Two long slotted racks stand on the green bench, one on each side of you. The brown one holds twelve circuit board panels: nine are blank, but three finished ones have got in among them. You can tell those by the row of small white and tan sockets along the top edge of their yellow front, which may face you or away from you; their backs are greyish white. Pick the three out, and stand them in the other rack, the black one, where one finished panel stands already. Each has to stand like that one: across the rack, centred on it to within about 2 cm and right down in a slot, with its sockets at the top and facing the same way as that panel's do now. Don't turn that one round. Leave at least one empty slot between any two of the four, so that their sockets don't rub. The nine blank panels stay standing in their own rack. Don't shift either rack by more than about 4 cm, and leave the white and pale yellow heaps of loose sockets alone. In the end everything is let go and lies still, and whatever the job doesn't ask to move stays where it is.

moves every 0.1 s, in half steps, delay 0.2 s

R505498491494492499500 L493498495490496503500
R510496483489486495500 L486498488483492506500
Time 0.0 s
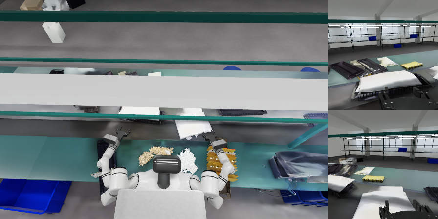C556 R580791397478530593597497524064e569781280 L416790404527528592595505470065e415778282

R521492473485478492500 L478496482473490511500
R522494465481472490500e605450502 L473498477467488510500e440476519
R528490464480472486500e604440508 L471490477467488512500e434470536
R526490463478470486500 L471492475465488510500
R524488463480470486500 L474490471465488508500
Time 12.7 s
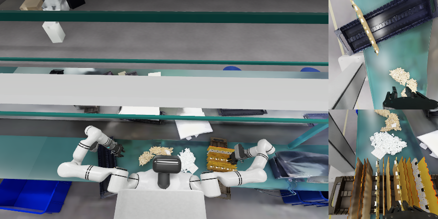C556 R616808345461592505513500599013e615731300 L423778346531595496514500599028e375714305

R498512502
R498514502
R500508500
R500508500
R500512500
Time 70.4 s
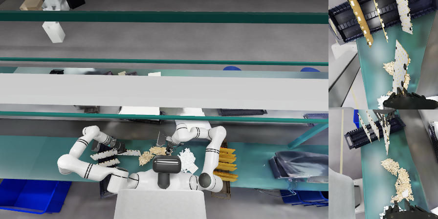C556 R500769349476597503515500599022e568710352 L425780353544590499504499600006e379696303

R554500500500498500500 L429506492498482500495
R534500500 L453504493498488500495
R530500500 L453502493498488500495e495512491
R536498500 L441502497498488498495e493518491
R534500500 L445508492498488498495
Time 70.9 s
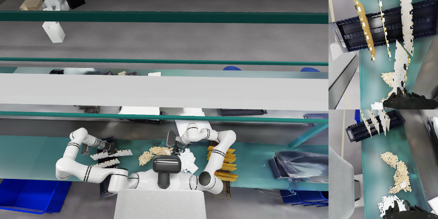C556 R512770348476597503513501599022e580712348 L409781352543590505491499600006e379695298

R528500501500500500500 L453506493498488498495
R526500501 L451504494498488498495
R524500501 L455506493498490498495
R520500500500498500500 L465506494498492498495
R514498500 L477504495500494498495
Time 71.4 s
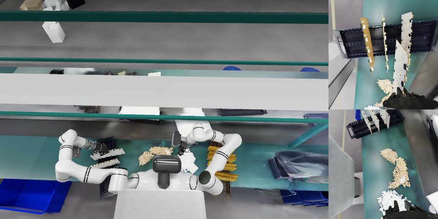C556 R520770348476597503513501599022e587714345 L394781352543590509481499598006e378698297

R510500501 L483504496500496498495
R508500499 L483504496498496498495
R508500499 L486504498498496500495
R508498501 L490502497
R508498501 L488502497500496498495
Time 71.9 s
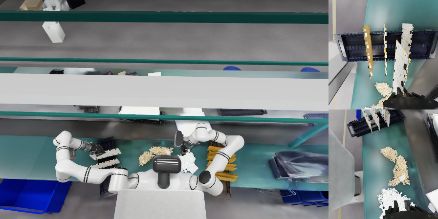C556 R523770348476597502512501599022e589714343 L388782351542590511476500597006e377700297

R506498499 L487504495
R506500499 L489504495498496498495
R504500502 L496502496
hold
L502502498
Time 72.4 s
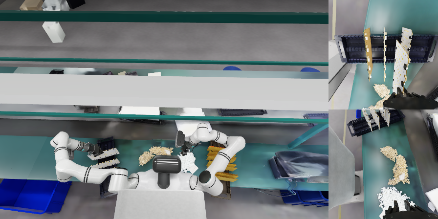C556 R525770348476597502512501599022e591715342 L384782351542590512473500596006e377701297

hold
hold
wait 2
L498530498
L496558496
L498570496
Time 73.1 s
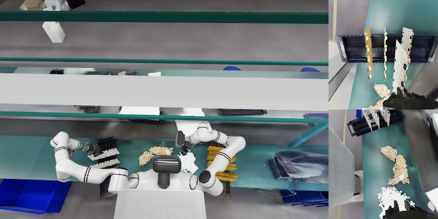C556 R525769348476597502512501599022e591715342 L384783351542590512473500596006e377702298

L502562498
L502550500
L502540500
L500528502
L500522502
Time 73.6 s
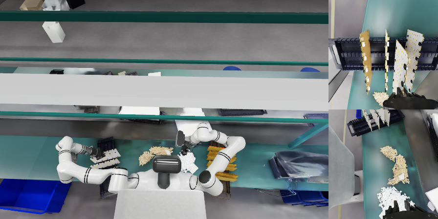C556 R525769348476597502512501599022e591715342 L384798350543590511473501596006e375710298

L498520502
L498518500
L500516502
L500516502
L500516502
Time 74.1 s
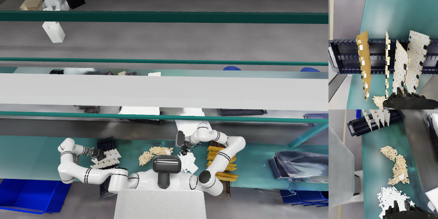C556 R525769348476597502512501599022e591715342 L384803350543590511473501596007e374713298

L498514502
L498510502
L500504502
hold
hold
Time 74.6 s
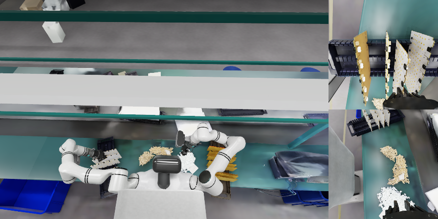C556 R525769348476597502512501599022e591715342 L384806350543590511473501596007e374715299

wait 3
L502504500
L504508502500498504495
L502508500
L496504498
L490504499
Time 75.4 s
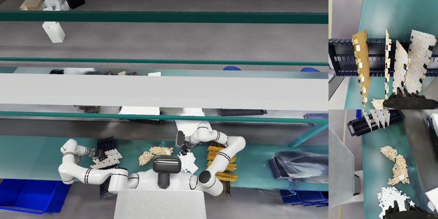C556 R525769348476597502512501599022e591715342 L385807351542590512472500596007e374715298

L488506499
L490504499
L490502499
L488502499
L486502500500502500495
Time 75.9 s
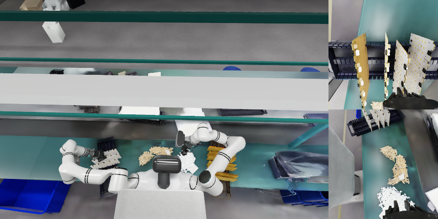C556 R525769348476597502512501599022e591715342 L382808350541590512472500596007e374716299

L486502498
L485502496500502500495
L485502494
L489502493500498500495
L489502491
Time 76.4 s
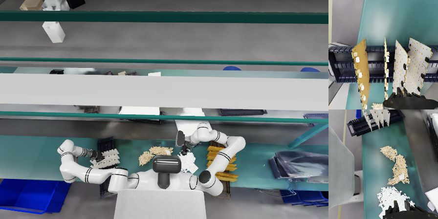C556 R525769348476597502512501599022e591715342 L378808349541590511474500596007e374718300

L487502491500496500495
L493500493
L500504498
L502508502500502498495
L504510504
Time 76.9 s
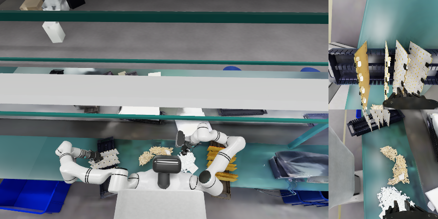C556 R525769348476597502512501599022e591715342 L376809348541590513472499596007e374718300

L506508503
L504504502
hold
hold
hold
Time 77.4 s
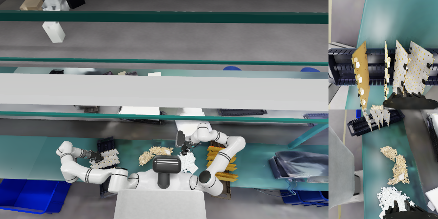C556 R525769348476597502512501599022e591715342 L377810349542590512472500596007e374720300

L502508500
L504514502
L506514501
L506514501
L502508500500500498517
L500504500500500498517
L502502498500500500514
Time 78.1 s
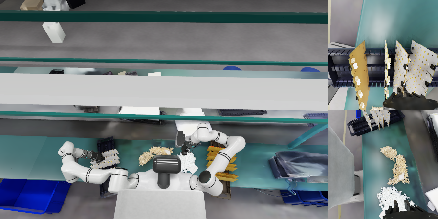C556 R525769348476597502512501599022e591715342 L378813349542590512473500596007e374721301

hold
hold
L496498502
L498498502
hold
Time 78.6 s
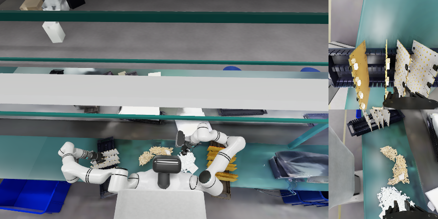C556 R525769348476597502512501599022e591715342 L378813349542590512473500596022e374722301

hold
L500476500
L500454500
L498432500
L498422498
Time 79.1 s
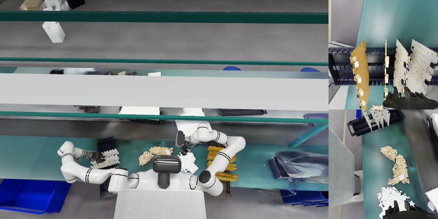C556 R525769348476597502512501599022e591715342 L378810349542590512472500596022e374720300

L496418498
L498418498
L500432498
L500446500
L498472498
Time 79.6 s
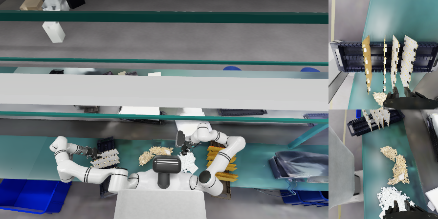C556 R525769348476597502512501599022e591715342 L378791349542590512472500596022e375709299

L498490500
hold
hold
hold
hold
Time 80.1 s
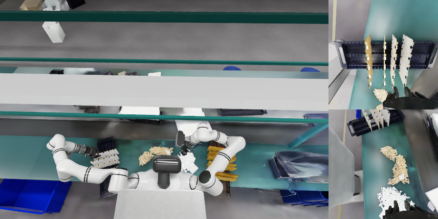C556 R525769348476597502512501599022e591715342 L378786349542590512473500596022e376705299

hold
hold
hold
hold
hold
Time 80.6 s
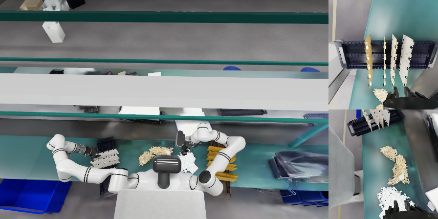C556 R525769348476597502512501599022e591715342 L378786349542590512473500596022e376705299

hold
hold
hold
hold
hold
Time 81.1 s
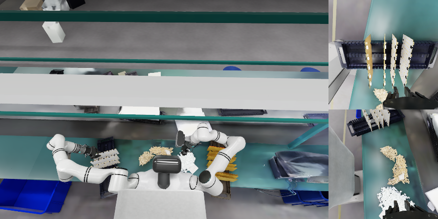C556 R525769348476597502512501599022e591715342 L378786349542590512473500596022e376705299

done
